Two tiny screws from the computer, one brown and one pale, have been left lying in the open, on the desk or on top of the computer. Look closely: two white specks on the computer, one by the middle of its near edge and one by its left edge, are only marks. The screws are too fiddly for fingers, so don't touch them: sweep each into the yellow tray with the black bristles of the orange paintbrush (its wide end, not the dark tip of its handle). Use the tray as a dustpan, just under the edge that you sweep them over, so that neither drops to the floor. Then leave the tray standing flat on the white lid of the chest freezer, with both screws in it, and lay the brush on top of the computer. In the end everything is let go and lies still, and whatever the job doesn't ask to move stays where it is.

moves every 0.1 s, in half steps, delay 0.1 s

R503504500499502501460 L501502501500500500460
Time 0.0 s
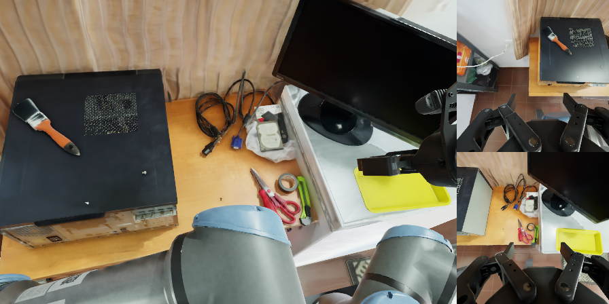C560 R580617317489589544597501523087 L399616276488588546597501524088

R508508500500506503460 L501502504500498500460
R523522500499516507460 L503506511500496500460
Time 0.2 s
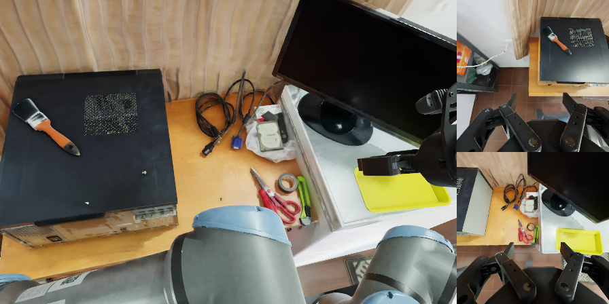C560 R580617317489589544598502522071 L399617277488588546597501524069

R534530500498524510460 L506508517500496500475
R555548499496538518470 L510516527500494500492
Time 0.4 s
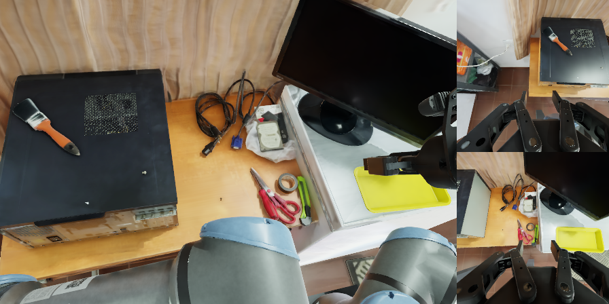C560 R583620317489589545599505515047 L399617278487588546597501526046

R564560499496546521479 L512520533500490500500
R581576499494556525490 L515526541501488499500
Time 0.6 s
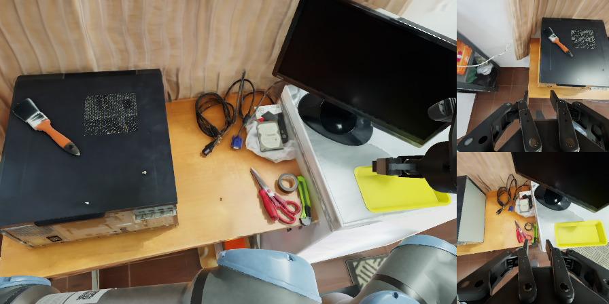C560 R589625317489589545599512501026 L400619281485588545596501528044

R583578499493558527500 L517526545503486500500
R593586498493564530500 L518530552503486500500
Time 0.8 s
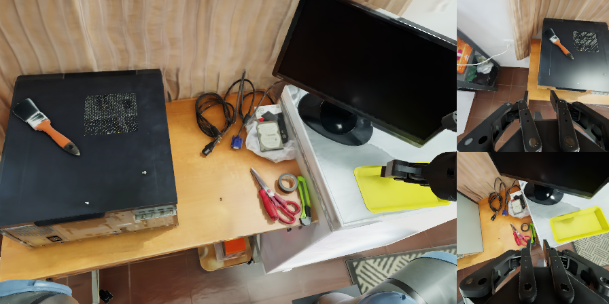C560 R596632317490589545597520483025 L402621285484588545595501532044

R593586498491566531500 L521532555501484501500
R599592498493570532500 L522538562500482500500
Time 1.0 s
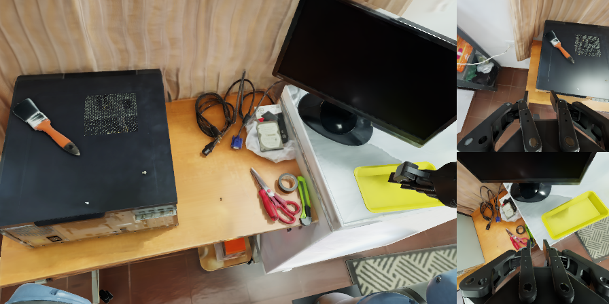C560 R605639317491589545589528463025 L403624290481587545593501537044

R600592499491570534500 L525540568500480500500
R600594497493572532500 L528546579501478499500
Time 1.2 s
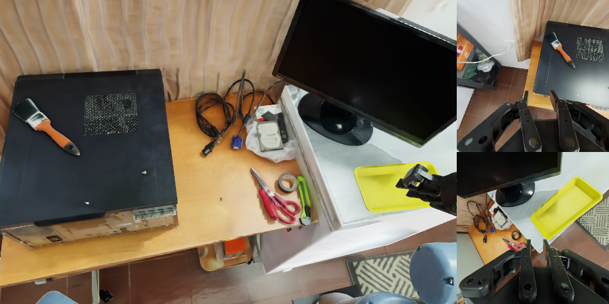C560 R614647317492589545575536444025 L406627296478587544590501543044

R600594497491572534500 L530550585503476500500
R596590498491568531500 L534558595503472500500
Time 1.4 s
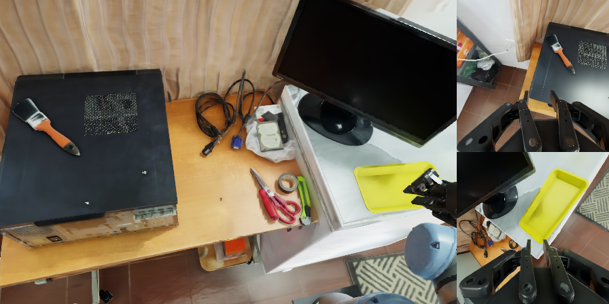C560 R623656317493589545556541428025 L408632303475587543587501549044

R592588499493564530500 L537562604501470501500
R574570498494552525500 L540568615501466501500
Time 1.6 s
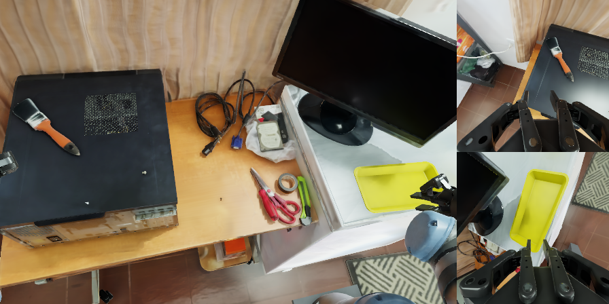C560 R631664317493590544536543417025 L411637312471586541582501557044

R559558498496544521500 L540568621503466503500
R537534500498526513500 L541568619504466501500
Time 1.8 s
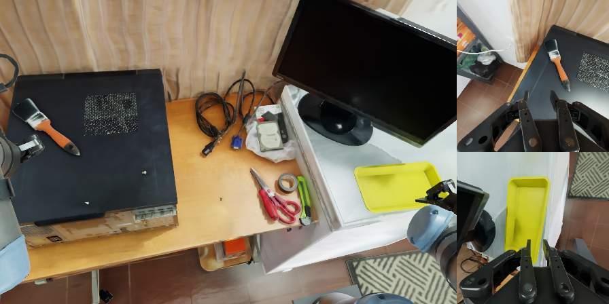C560 R637669316493590543521544413025 L415643323466586538575501566044

R524520502499516507500 L541566614503468500500
R510504502 L534554595503472500500
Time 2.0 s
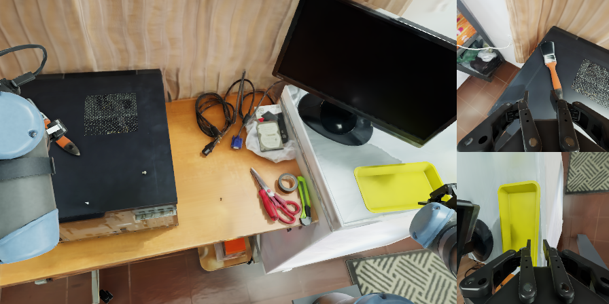C560 R640672316493590544514544411025 L419649333462585535568500573044

R504502501 L528544577501478501500
L515526547501486501500
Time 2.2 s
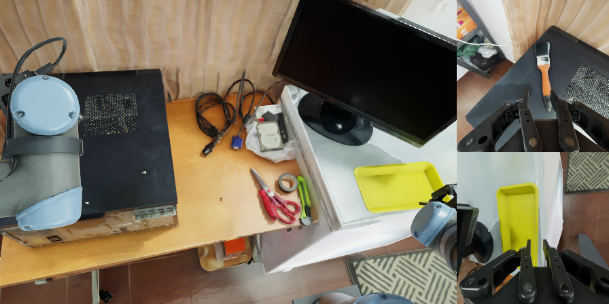C560 R640672316493590543513544411025 L421654341459585533562500578044

L510518530500492500500
L503506511
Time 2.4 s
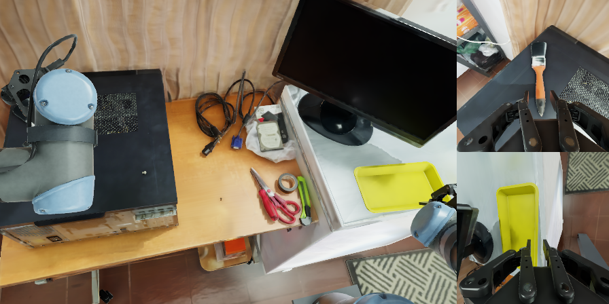C560 R640672316493590543513544411025 L422655344458585532560500580044

L503504506
hold
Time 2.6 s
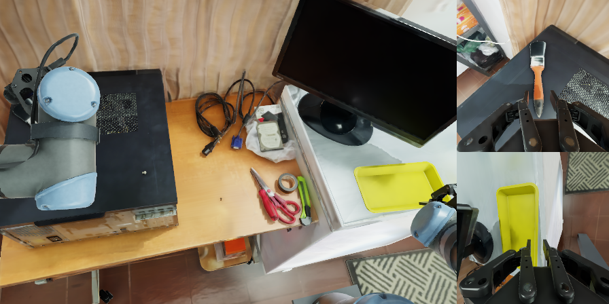C560 R640672316493590543513544411025 L422656344458585531560500580044

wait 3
R500504503 L497502503
R500508503 L496506504
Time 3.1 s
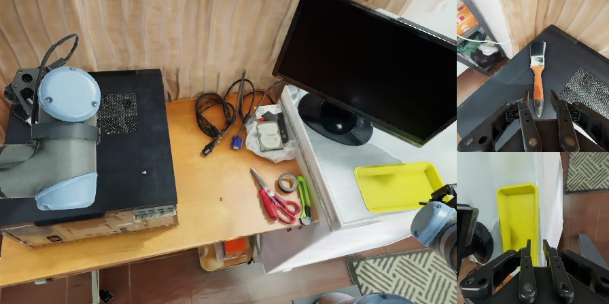C560 R640672317493590543513544411025 L423656345458585531560500580044

R500526511 L490520510
R498540516 L484530513
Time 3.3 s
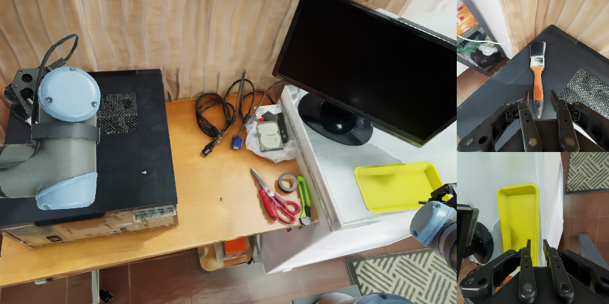C560 R640673318493590544513544411025 L422657345458585531560500580044

R497552520 L482538513500502500500
R498550518 L483538511
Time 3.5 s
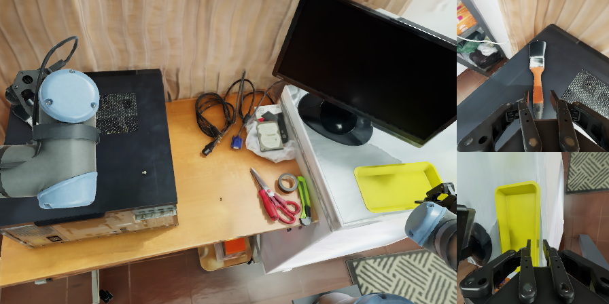C560 R640678320493590544513544411025 L420660347458585532560500580044

R497540514 L487530510
R498532510 L489524508
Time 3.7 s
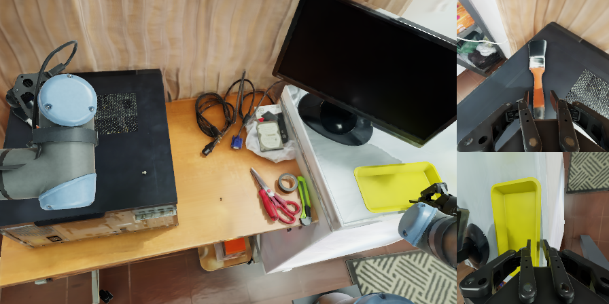C560 R640682322493590544513544411025 L419663348458585532560500580044

R499518504 L493514504
R499512501 L496510501
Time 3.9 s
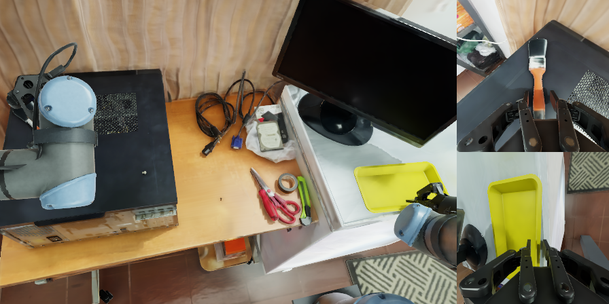C560 R640684322493590544513544411025 L418665348458585532560500580044

R499504499500502500474 L499504499500500500460
R499504499499502499474 L499502499500500500460
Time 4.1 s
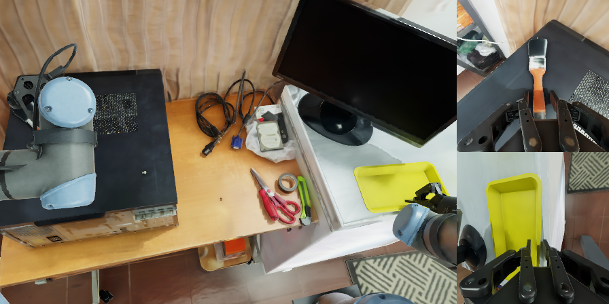C560 R640684323493590544513544411025 L418665348458585532560500580042

R500504497499502499475 L499502499500500500460
R499502499499500499490 L499502499500500500476
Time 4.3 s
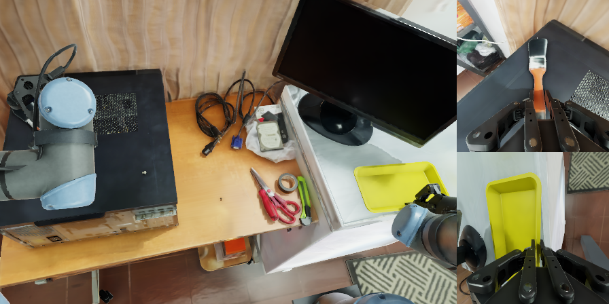C560 R640684323494590543513544411006 L418665348458585532560500580022

R500502497500500500493 L500502500500500500479
R500502497500500500493 L500502500500500500479
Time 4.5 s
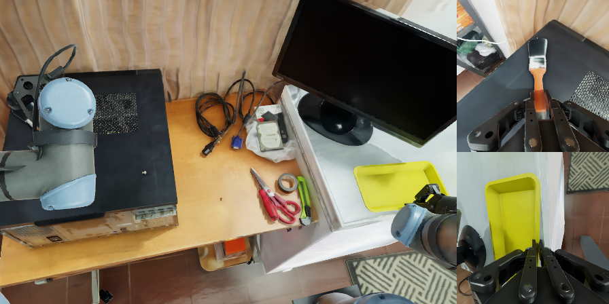C560 R640684322494590543513544411006 L418665348458585532560500580022

R500502497500500500493 L500502500500500500479
R499500499
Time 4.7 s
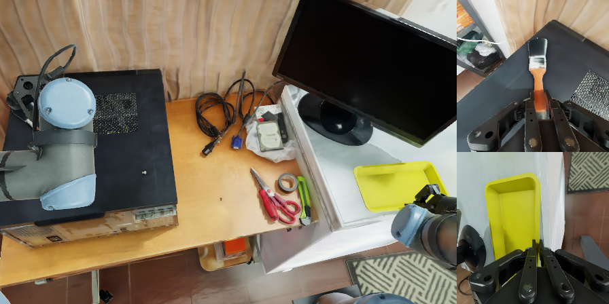C560 R640684322494590544513544411006 L418665348458585532560500580022

R500500500
R500498500 L501498499
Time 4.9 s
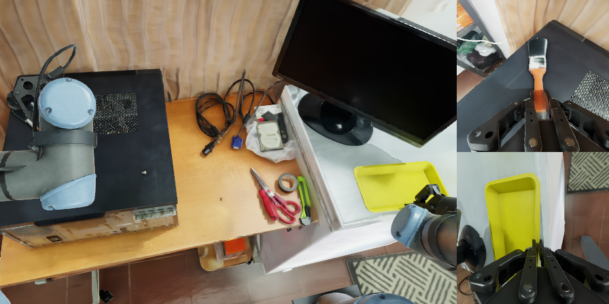C560 R640684322494590543513544411006 L418665348458585532560500580022

R500494500 L501494499
R500480500 L503482497
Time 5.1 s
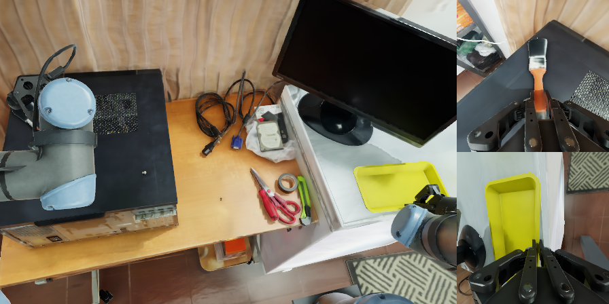C560 R640684322494590543513544411006 L418665348458585532560500580022

R499466501 L504468499499500499490
R487454504501492501493 L517450497497496491490
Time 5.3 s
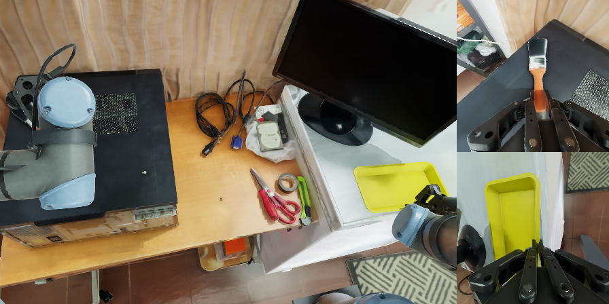C560 R639682322494590543513543411006 L418663348458585531560500580022

R473450504501488501493 L530444496497492486490
R445456507503474500493 L552438491496486473490
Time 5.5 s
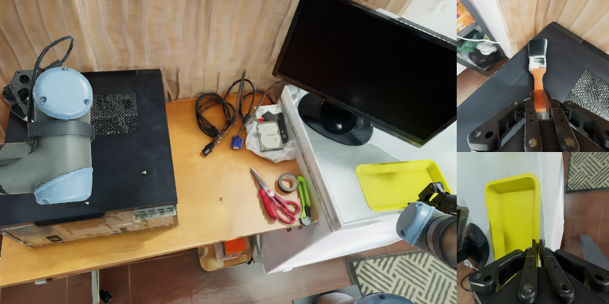C560 R637678322491590543516543411006 L420658347461587529558499581022

R424464508501468499493 L567438488493482465490
R395482508501456499493 L581434482489474452490
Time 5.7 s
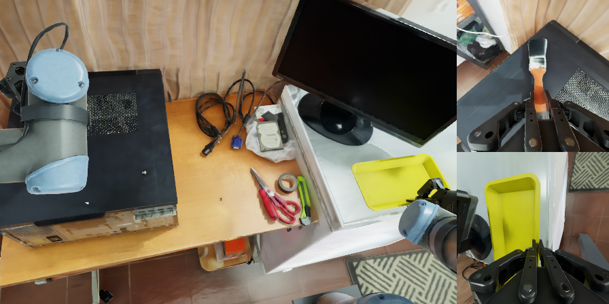C560 R631675322488590542524544413006 L426653346469592525554495584022

R381488507501452501494 L586434480488470448490
R371498509501446501493 L585434478488468442490
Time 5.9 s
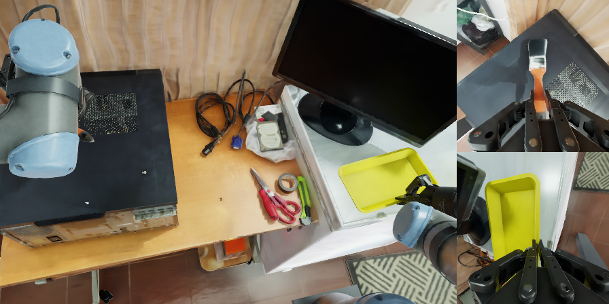C560 R621673323482590540537544418006 L434648344482597519545491589022

R368498512501446501494 L584436480486468440490
R366498514501444501493 L572440479485466439490
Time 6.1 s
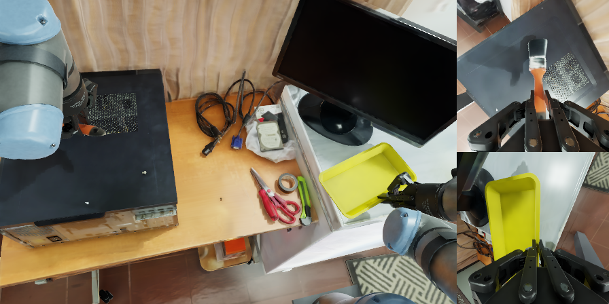C560 R609673324475590536550544425006 L442643342499599513534488593022

R366498514501446501493 L568442481485466439490
R364498516501446501493 L555448479485466439490
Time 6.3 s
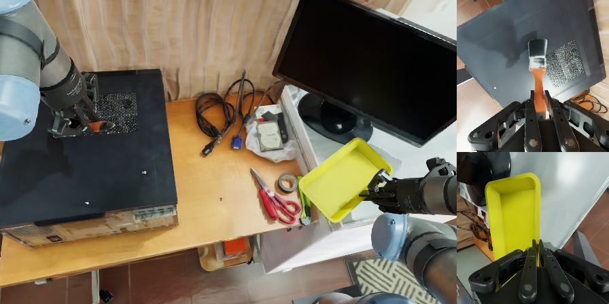C560 R597673325468589532562545435006 L448638340517598509521488597022

R363500517501446501493 L553452479485466439490
R358498519501444501493 L541460476485466439490
